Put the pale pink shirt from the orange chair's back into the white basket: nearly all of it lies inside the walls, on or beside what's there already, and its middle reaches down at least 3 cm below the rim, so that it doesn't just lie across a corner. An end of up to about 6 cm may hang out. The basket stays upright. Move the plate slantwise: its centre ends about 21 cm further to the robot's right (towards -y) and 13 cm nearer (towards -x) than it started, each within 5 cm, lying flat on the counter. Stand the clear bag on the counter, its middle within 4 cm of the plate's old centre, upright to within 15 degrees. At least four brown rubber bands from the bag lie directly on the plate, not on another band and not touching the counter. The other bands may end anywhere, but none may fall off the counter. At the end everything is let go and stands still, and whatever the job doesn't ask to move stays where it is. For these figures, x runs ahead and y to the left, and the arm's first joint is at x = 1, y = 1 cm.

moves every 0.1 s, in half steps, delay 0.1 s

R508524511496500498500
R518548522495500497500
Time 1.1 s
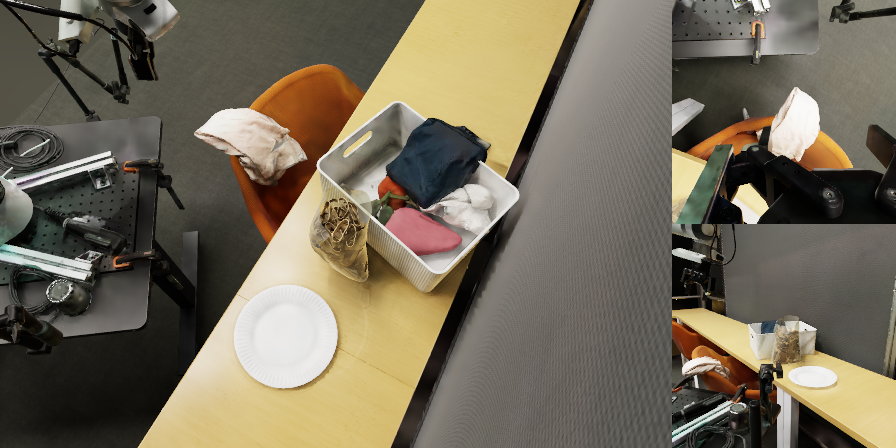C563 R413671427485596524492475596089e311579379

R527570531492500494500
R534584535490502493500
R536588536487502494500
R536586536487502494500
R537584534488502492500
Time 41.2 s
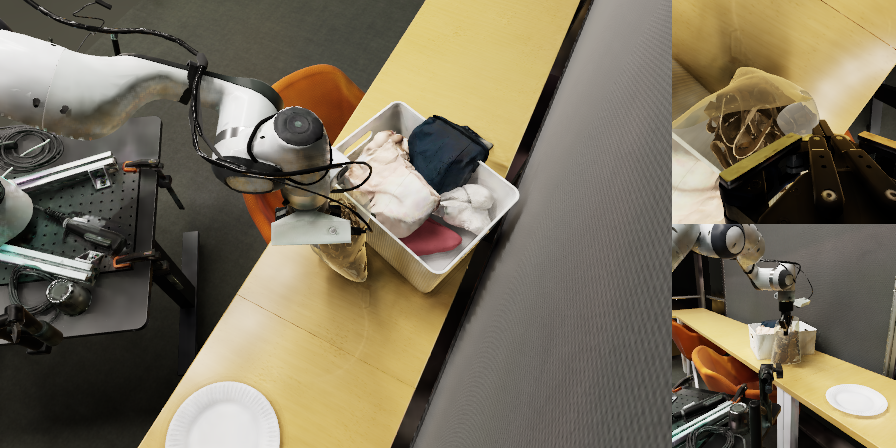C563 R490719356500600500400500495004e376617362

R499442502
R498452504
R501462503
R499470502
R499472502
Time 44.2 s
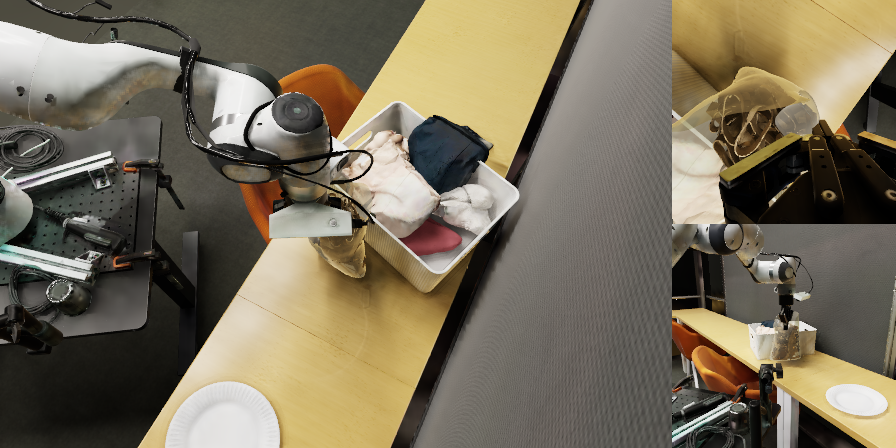C563 R489712354499600500400499494004e373614361

R449500413
R446498411
R445498417
R445496422
R447498422
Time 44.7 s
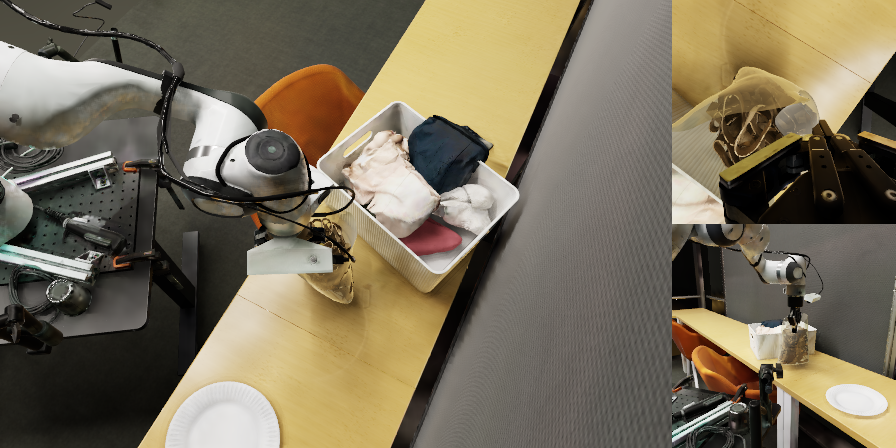C563 R481712338499600501400499495004e368610356

R447498422
R448498421
R450498420
R450496420
R452496421
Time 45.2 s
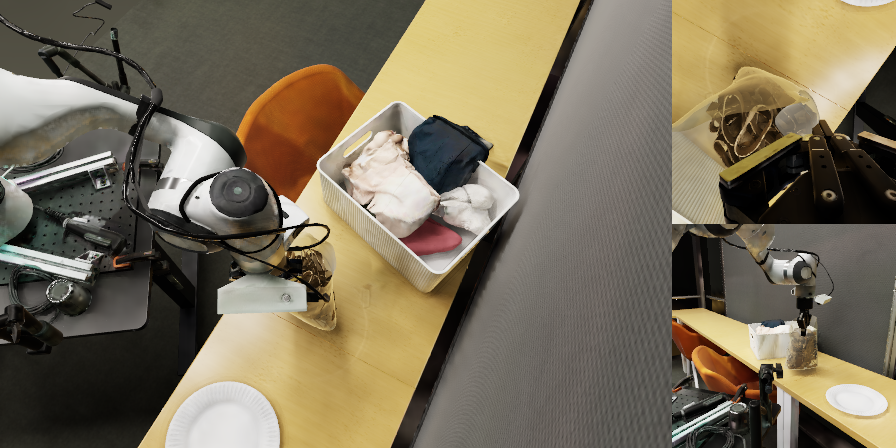C563 R471712322499600501400499495004e363606352

R455496424
R467498446
R473500455
R478504463
R482504469
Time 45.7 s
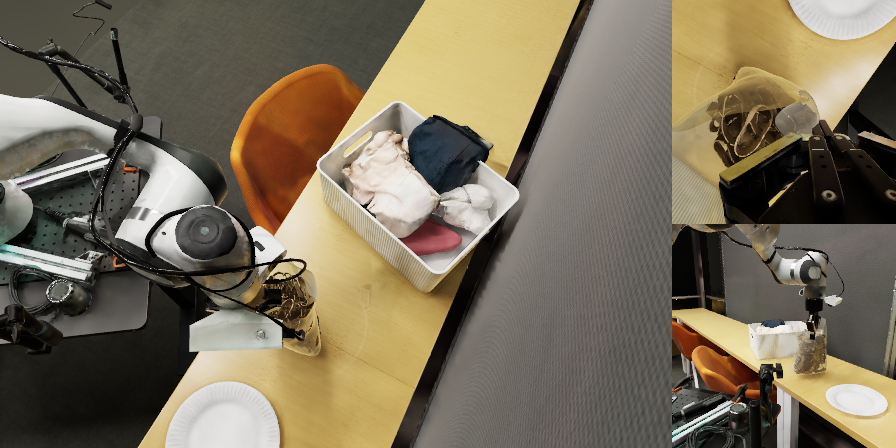C563 R464712310499600501400499495004e359604348

R487514476
R493518483
R498522490
R502522492
R504522493
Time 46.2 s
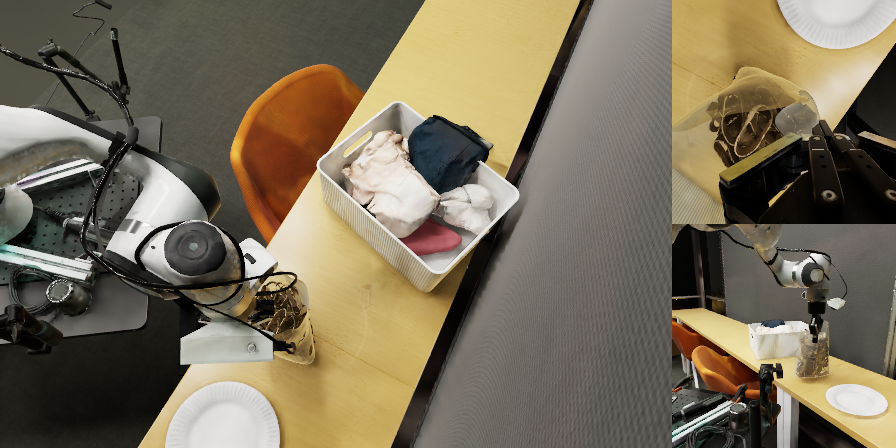C563 R461715307499600501400499495004e359604347

R504524491
R505526489
R508524488
R510520489
R512516490
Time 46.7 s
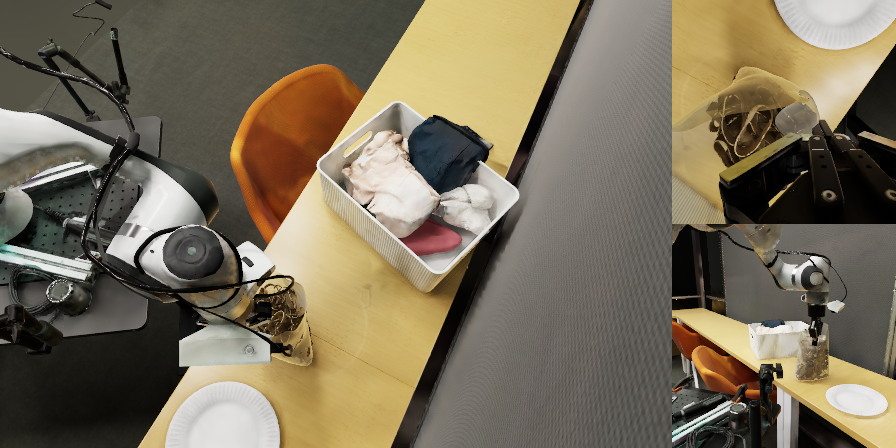C563 R460718307499600501400499495004e359604347

R512512493
R512510493
R512510493
R512510493
R513508495
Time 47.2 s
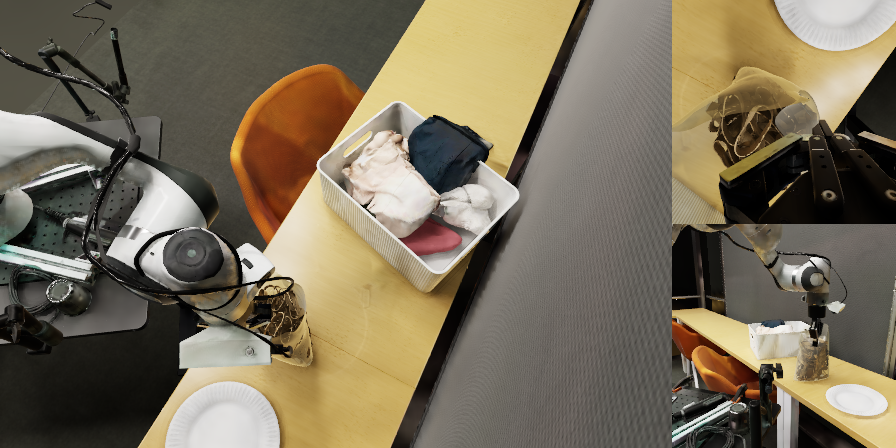C563 R460718306499600501400499494004e359604347

R511508496
R510506498
R504502500
hold
hold
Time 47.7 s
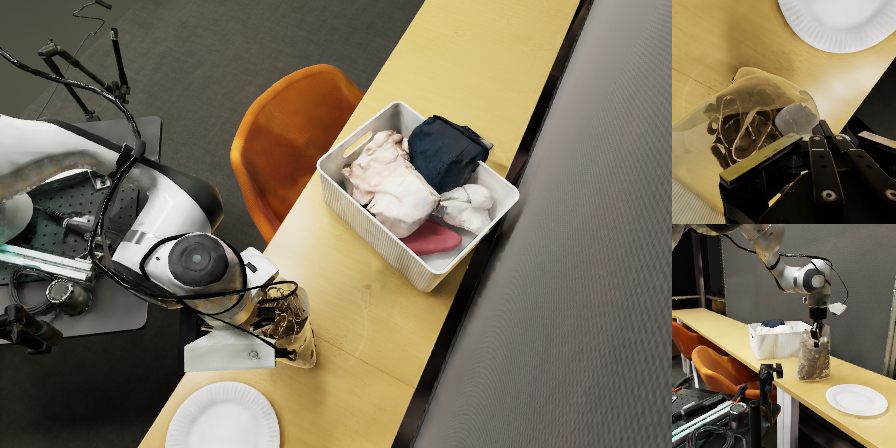C563 R462720306499600501400499494004e360606346

R499496502
R496498503
R496498503
R496498503
R496498503
R496498503
R496498503
R496498503500502500525
R496498503500502500525
R496498503500502500523
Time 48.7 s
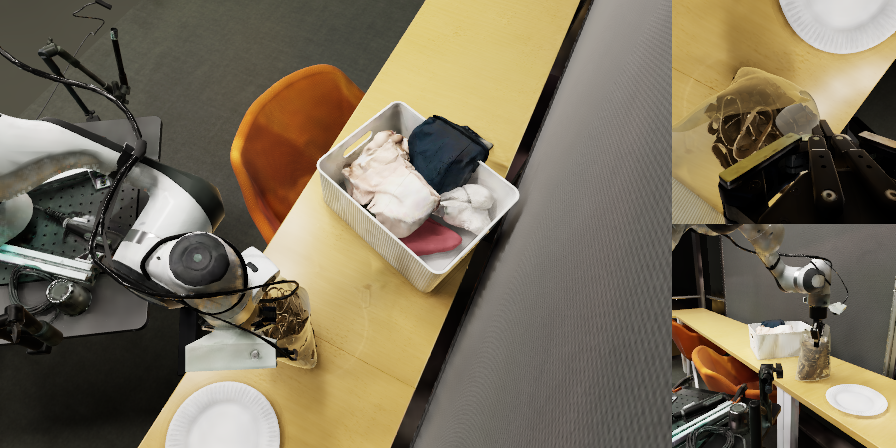C563 R463719306500600500400500494014e360606346

R495500502500500500514
R495500502
R493500501
R493500501
R493500501
R493500501
R493500501
R494500499
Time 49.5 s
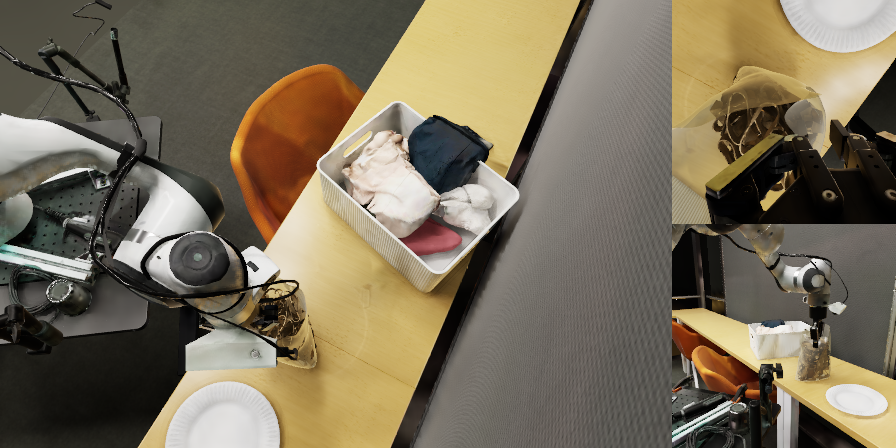C563 R462719306500600501400500494028e360605347

R496500498
R502460501
R508420506
R520410519500498500519
R530412535501496503519
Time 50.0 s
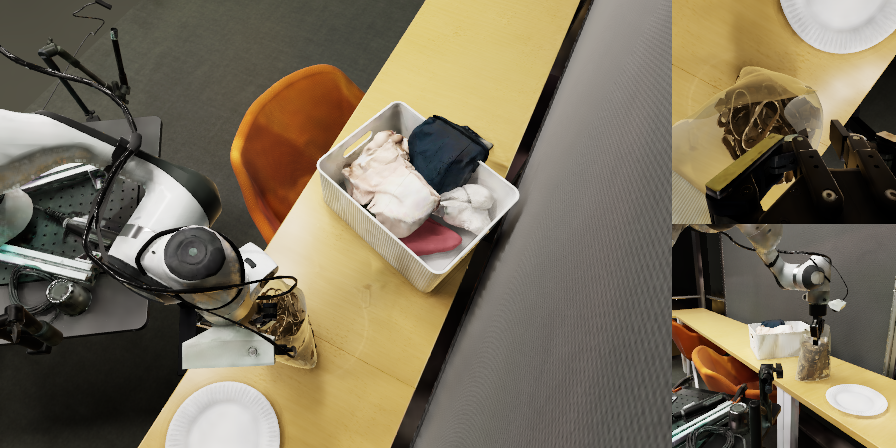C563 R463712306501600499400501494030e359604348

R541434547503494504537
R547458550503494504528
R545476544503494504518
R533490528503496504510
R531494520503498504521
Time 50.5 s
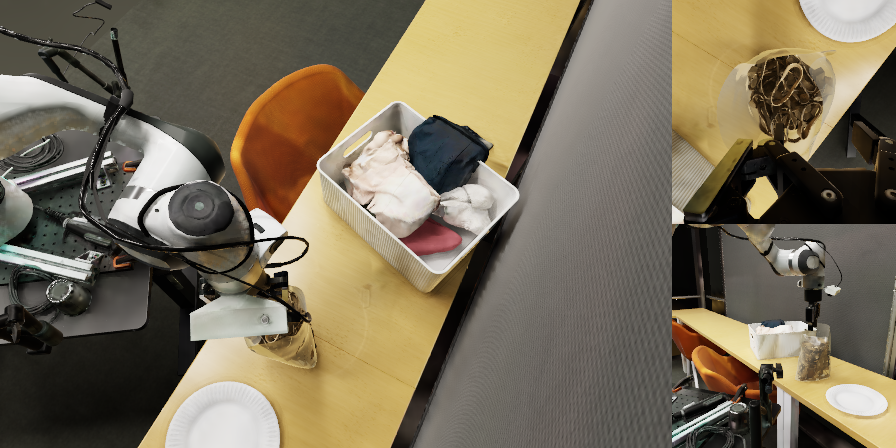C563 R469702314502600499401502490068e358601351

R529496514502498505521
R530498512502498505521
R531498513502498505514
R530500512503498504505
R528500511
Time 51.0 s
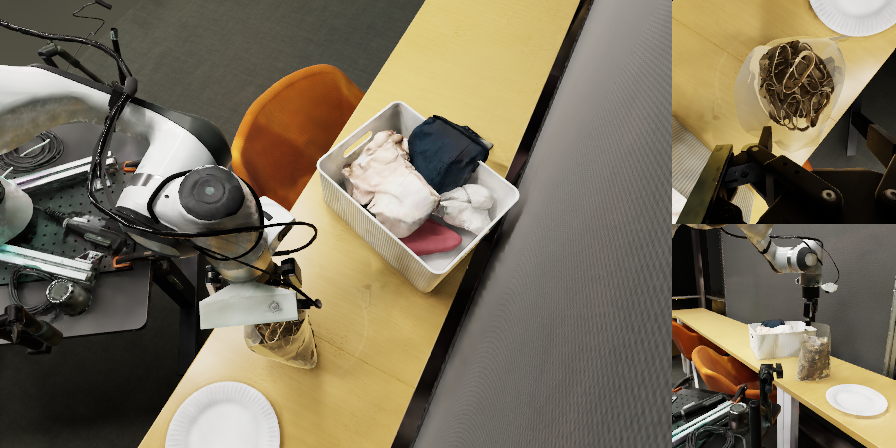C563 R472700317502600499401502488089e359602352

R526500511
R526500511
R521502506
R519506503
R515508501
